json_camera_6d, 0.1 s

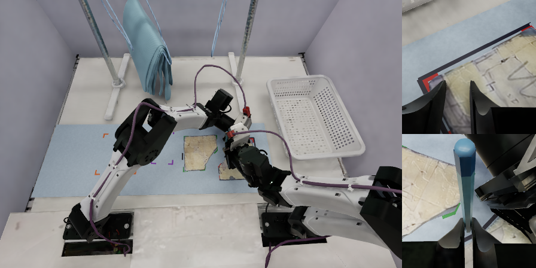R 90 52 691, -40 -53 75, 90 -39 21, 7. L 175 34 735, 84 54 4, -48 78 -40, 24. Camera 692, 3 -44 -90
{"right": {"position": [0.090, 0.052, 0.691], "rotation": [-0.179, -0.757, -0.628, 0.898, -0.386, 0.210], "gripper": 0.007}, "left": {"position": [0.175, 0.034, 0.735], "rotation": [0.252, -0.316, -0.915, -0.480, 0.780, -0.402], "gripper": 0.024}}

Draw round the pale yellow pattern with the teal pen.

{"right": {"position": [0.091, 0.058, 0.698], "rotation": [-0.178, -0.760, -0.625, 0.900, -0.382, 0.208], "gripper": 0.000}, "left": {"position": [0.175, 0.034, 0.735], "rotation": [0.250, -0.315, -0.916, -0.481, 0.781, -0.400], "gripper": 0.024}}
